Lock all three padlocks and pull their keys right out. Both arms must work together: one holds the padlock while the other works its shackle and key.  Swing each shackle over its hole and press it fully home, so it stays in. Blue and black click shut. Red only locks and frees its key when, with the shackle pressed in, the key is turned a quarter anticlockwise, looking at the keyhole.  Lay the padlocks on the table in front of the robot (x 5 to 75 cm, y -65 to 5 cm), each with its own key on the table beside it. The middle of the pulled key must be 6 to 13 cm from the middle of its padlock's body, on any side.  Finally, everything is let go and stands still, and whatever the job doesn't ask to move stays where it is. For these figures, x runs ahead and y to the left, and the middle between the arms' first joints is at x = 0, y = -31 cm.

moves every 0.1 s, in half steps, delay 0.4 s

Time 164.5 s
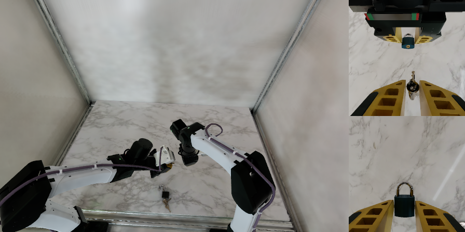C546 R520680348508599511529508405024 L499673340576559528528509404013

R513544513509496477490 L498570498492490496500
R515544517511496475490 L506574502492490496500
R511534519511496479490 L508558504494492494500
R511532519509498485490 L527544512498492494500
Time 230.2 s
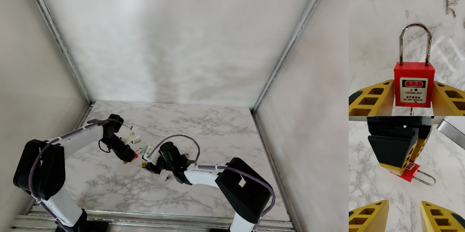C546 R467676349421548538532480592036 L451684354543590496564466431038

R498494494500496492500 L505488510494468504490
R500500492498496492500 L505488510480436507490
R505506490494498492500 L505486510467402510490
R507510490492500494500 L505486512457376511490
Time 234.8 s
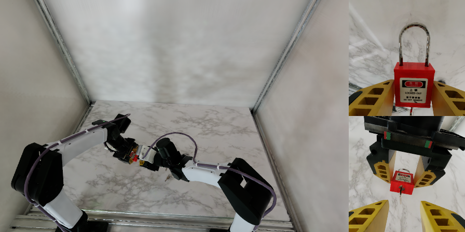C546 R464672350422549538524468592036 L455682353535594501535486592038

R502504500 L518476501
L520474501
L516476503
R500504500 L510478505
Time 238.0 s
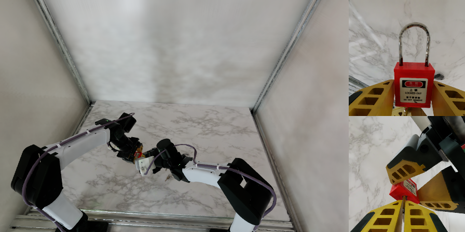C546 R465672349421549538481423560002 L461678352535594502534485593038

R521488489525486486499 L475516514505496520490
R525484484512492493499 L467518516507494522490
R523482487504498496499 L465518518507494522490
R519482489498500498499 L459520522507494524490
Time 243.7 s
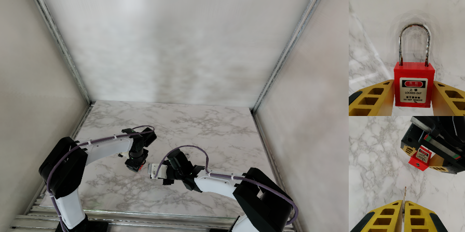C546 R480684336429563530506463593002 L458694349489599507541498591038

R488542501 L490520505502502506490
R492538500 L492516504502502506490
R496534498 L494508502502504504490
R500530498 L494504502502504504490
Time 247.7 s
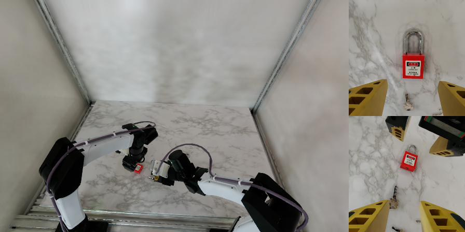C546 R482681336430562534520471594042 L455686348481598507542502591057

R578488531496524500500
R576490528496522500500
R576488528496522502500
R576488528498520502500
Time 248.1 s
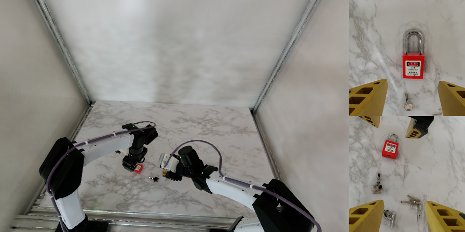C546 R493678343436563544532470590049 L455686348481598507542502591057

R570488526498518502500
R570488524498518502500
R567488522500516504500
R563486520500514504500
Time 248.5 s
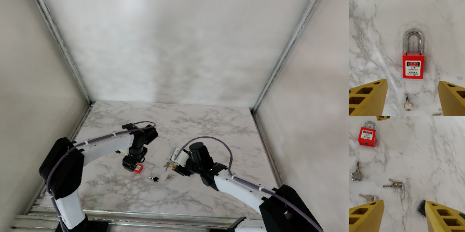C546 R506677349444564552545470584049 L455686348481598507542502591057

R561486520500512506500
R551486517502510506500
R543484515502508506500
R533484512502504506500
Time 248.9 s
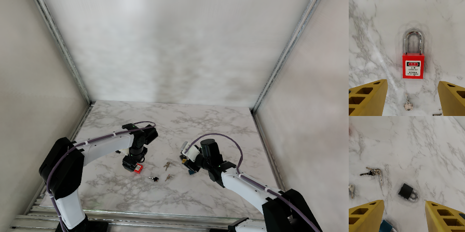C546 R519677356452565560556470577049 L455686348481598507542502591057

R520484507502500506500
R514484507502502506500
R510486505502502506500
R510484507504504506500
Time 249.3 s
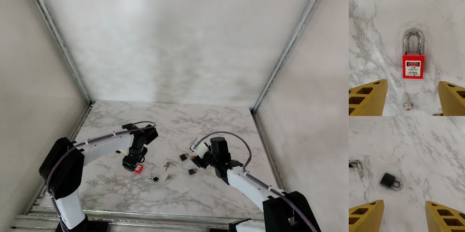C546 R530677360458565564564470571049 L455686348481598507542502591057

R512484507504504506500
R513486509504504506500
R513484509504506506500
R513484511504506506500
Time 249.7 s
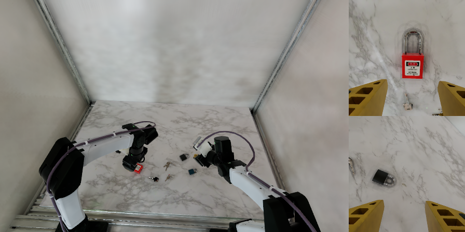C546 R533677361461564566566470569049 L455686349481598507542501591057

R507484510504506506500
R504484508504504506500
R500484508504504506500
R500484508504502506500
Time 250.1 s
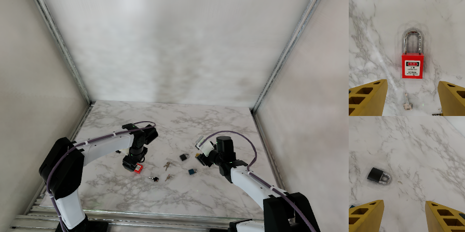C546 R536677362462564567568470567049 L455686349481598507542501591057

R500484508504504506500
R500484508504504506500
R500484508504502506500
R500486506506502506500
R498488506504500504500
R496490502
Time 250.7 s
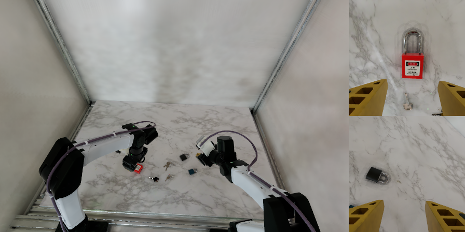C546 R537677362463564567569471566049 L455686349481598507542501591057

R496494498
R496494498
R496494498
R498496498
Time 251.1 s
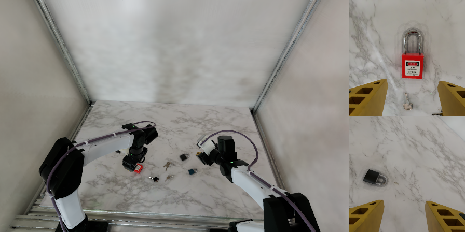C546 R537676363463563569571471565049 L455686349481598507542501591057

R498498500
hold
hold
hold
hold
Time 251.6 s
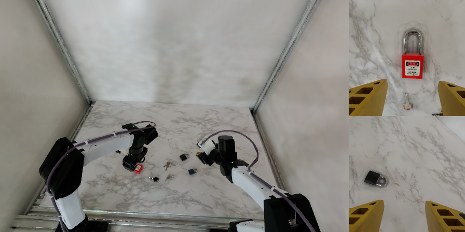C546 R537676363462562569570471565049 L455686349481598507542501591057

hold
hold
hold
hold
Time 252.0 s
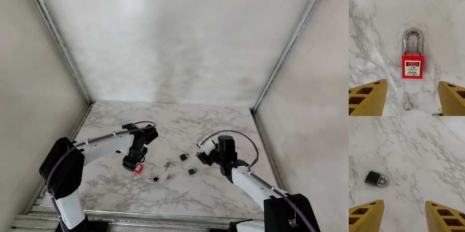C546 R537676363462562569570471565049 L455686349481598507542502591057

hold
hold
hold
hold
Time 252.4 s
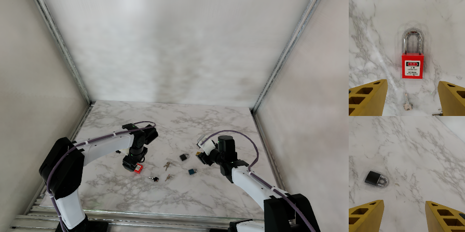C546 R537676363462562569570471565049 L455686349481598507542502591057

hold
hold
hold
hold
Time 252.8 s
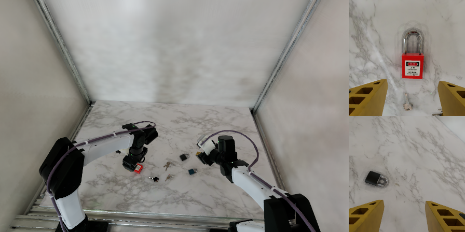C546 R537676363462562569570471565049 L455686349481598507542502591057

done
